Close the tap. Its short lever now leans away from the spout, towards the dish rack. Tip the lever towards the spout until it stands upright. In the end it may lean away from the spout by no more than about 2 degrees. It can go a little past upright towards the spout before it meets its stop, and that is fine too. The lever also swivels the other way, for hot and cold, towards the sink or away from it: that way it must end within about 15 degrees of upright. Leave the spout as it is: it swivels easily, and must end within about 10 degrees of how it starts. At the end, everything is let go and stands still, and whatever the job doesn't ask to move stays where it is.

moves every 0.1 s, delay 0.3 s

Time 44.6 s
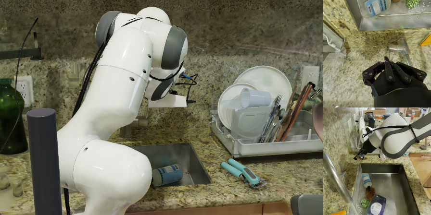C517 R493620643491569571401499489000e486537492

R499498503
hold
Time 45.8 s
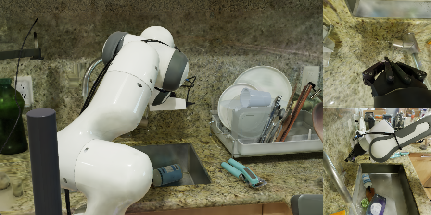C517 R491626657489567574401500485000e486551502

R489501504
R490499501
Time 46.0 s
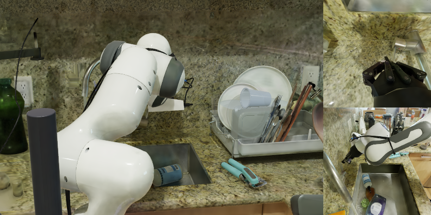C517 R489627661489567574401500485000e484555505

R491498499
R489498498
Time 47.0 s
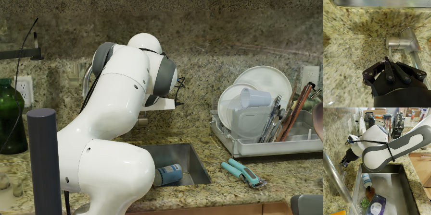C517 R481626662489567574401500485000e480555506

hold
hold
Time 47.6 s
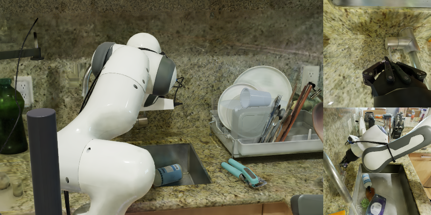C517 R480626662489567574401500485000e479554506

R518496496500500500540
R528487483500500500540
R530479472499500500540
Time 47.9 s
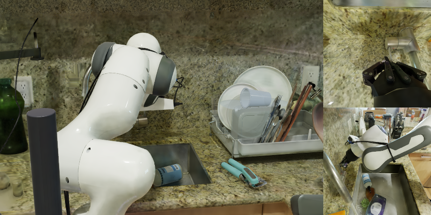C517 R481626662489567574401500485001e479554506

R522473462500500500540
R514473459500499500540
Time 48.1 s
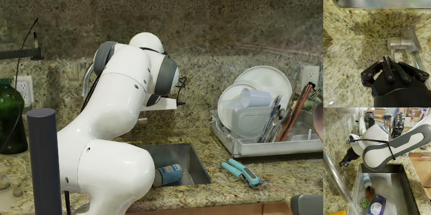C517 R487625660490567574401500486020e482551503

R507481467501499500540
R506486476500500500540
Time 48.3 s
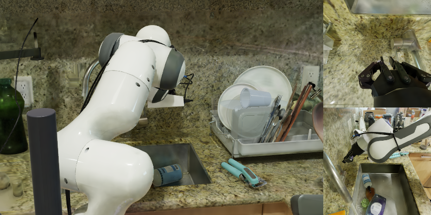C517 R492619652490568573401500486039e486544498

R502494490501500500532
R501498497501500500523
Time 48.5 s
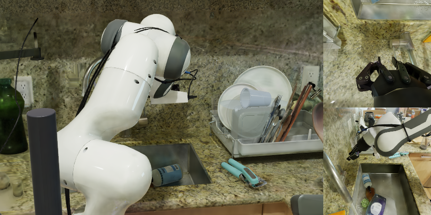C517 R493615647490567573401500486052e488539493

R502499500501500500514
R503499501500500500505
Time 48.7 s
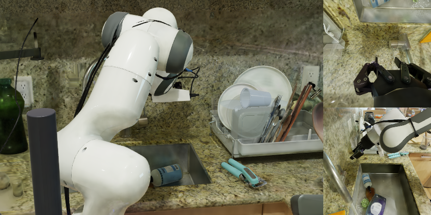C517 R494613642490568573401500486075e488535490

R502499501
R502499501
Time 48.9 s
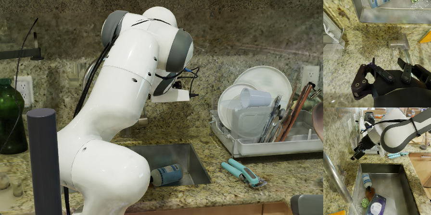C517 R494613642490567573401500486089e488535489

hold
hold
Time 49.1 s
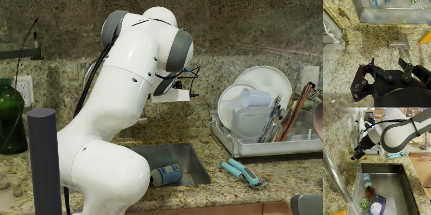C517 R494612642489567573401500486088e488535489

hold
hold
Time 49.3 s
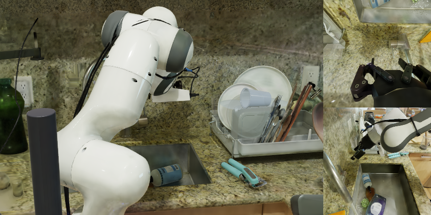C517 R494612642490567573401500486088e489535489

hold
hold
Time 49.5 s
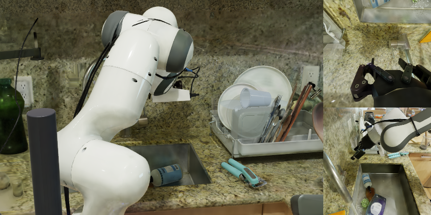C517 R494612642490567573401500486088e489535489

hold
hold
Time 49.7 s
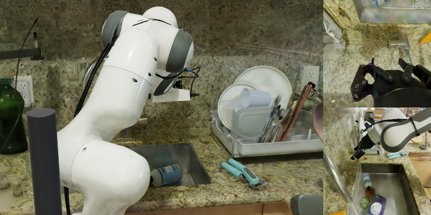C517 R494612642489567573401500486088e489535489

hold
hold
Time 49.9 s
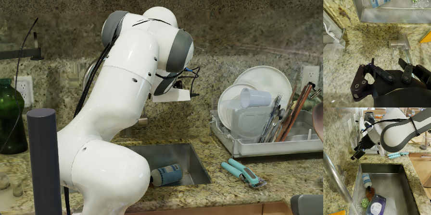C517 R494612642489567573401500486088e489535489

hold
hold
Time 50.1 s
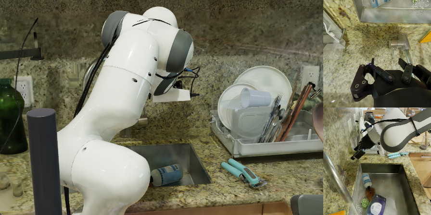C517 R494612642489567573401500486088e489535489

hold
hold
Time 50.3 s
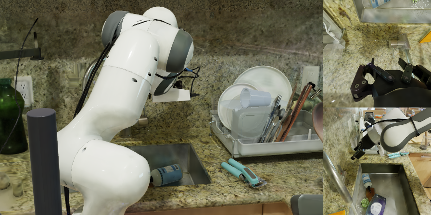C517 R494612642489567573401500486088e489535489

hold
hold
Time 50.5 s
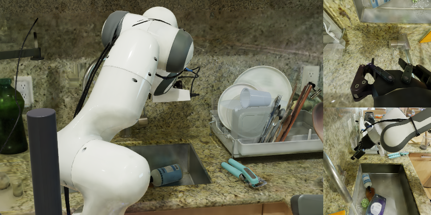C517 R494612642489567573401500486088e489535489

done
